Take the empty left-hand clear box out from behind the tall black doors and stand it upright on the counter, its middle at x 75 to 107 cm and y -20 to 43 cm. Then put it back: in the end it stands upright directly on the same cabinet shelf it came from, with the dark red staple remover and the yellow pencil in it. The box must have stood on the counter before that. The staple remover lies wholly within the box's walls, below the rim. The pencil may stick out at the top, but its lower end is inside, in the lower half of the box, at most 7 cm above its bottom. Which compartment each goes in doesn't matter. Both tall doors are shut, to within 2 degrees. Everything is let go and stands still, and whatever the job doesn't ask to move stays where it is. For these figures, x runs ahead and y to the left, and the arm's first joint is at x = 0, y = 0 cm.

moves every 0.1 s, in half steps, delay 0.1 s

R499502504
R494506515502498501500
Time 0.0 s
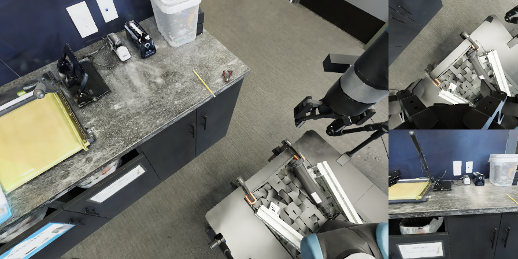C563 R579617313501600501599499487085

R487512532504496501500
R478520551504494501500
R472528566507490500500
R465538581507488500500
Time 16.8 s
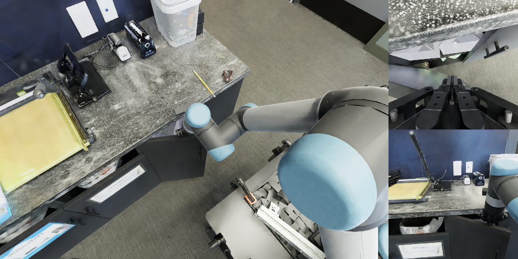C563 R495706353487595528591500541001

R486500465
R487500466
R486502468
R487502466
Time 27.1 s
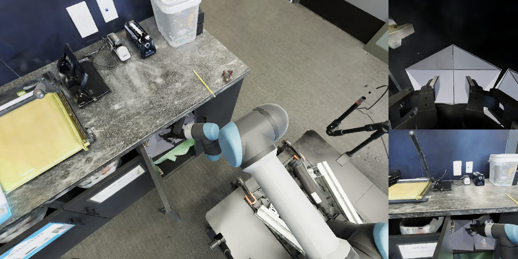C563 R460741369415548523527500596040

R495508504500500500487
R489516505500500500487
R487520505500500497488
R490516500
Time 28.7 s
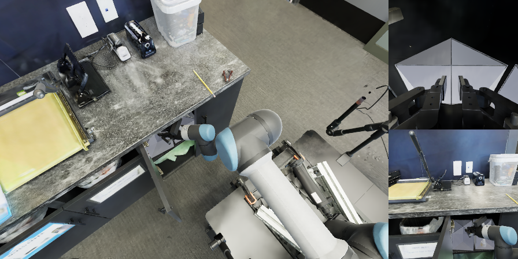C563 R456748371416549524527500596019

R495504497498500499487
R495502497500500500495
R495500497500500500491
R495500497
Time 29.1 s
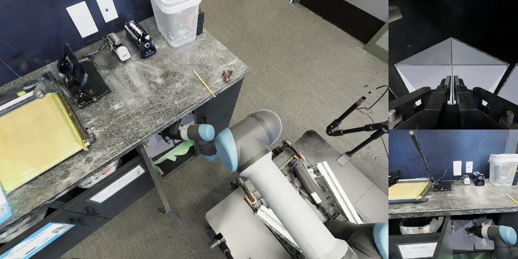C563 R455748371416549524527500596006

R495500497500500500494
hold
hold
hold
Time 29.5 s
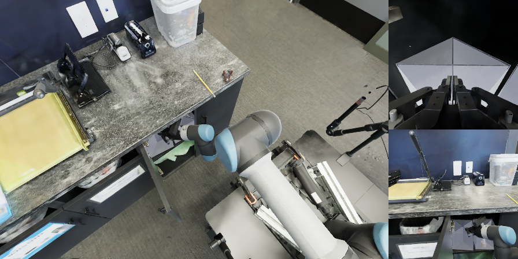C563 R455748371416549524527500596003

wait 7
R500494500
R500488500
R500482500
R499478502
R499480502
R498484503
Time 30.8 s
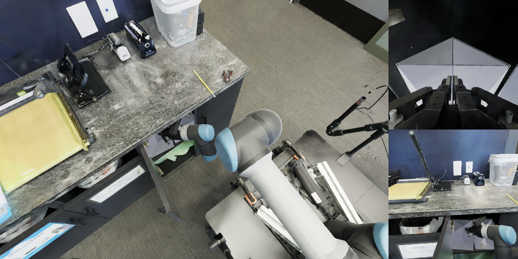C563 R455747370417550524527500596003

R498486503
R497486505
R497486505
R497486505
R498486503
R498490503
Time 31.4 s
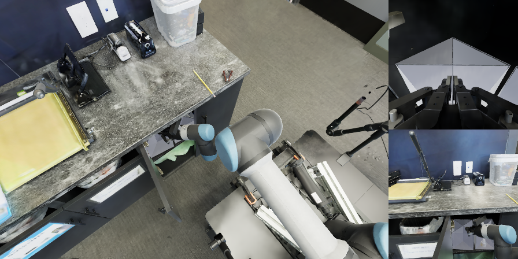C563 R455746371416550524527500596003

R499494502
R499494502
R499494502
R499496502
R499496502
R499496502
R499496502
R499496502
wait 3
R507498493500496500497
R518498486500490500497
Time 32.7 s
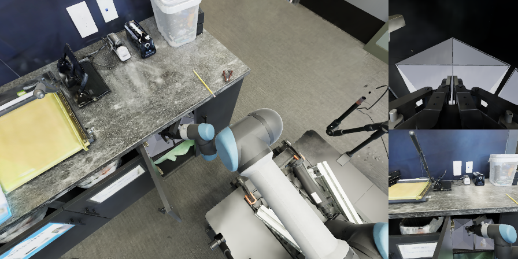C563 R455746371416549523527500596003

R525500479500488500497
R527502480500488500497
R528502481500490500497
R530502482500488500497
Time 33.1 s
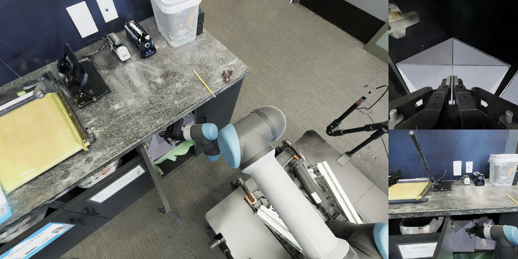C563 R459745366415549517520500598003

R528502485500490500497
R526502487500490500497
R528502485500492500497
R530502482500492500497
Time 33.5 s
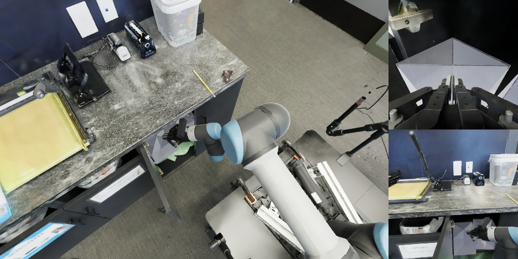C563 R463745363413549511513500599003

R530502482500492500497
R530502482500492500497
R530502482500492500497
R526504484501494498497
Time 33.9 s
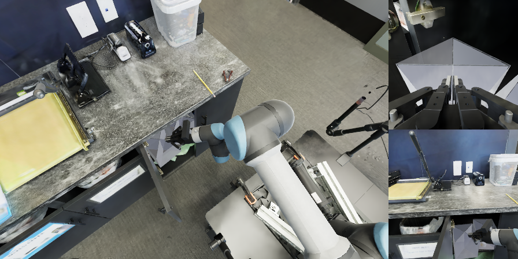C563 R467745359413548506507500600003

R526504487501492498497
R529504486500492497497
R533502484498490499497
R532502483498490499497
